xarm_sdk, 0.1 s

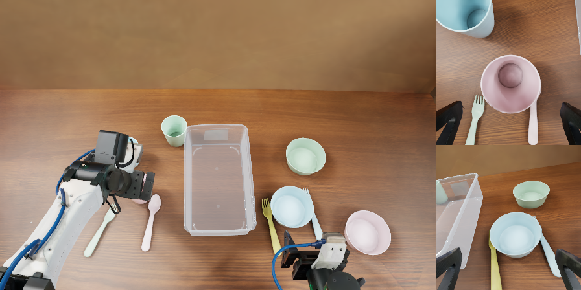R 216 -238 145, 93 5 -37, -1 -99 -16, 96. L 357 193 129, 33 -6 -94, -16 -99 0, 96. Camera 37 -8 933, 48 -2 -88, -1 -100 2
right.set_servo_cartesian([216.1, -237.8, 144.6, -157.1, -66.2, -21.7])
right.set_gripper_position(850)
left.set_servo_cartesian([357.3, 193.1, 129.2, 179.8, -19.3, -8.9])
left.set_gripper_position(850)

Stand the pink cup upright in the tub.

left.set_servo_cartesian([362.9, 192.7, 118.4, 179.7, -19.3, -8.9])
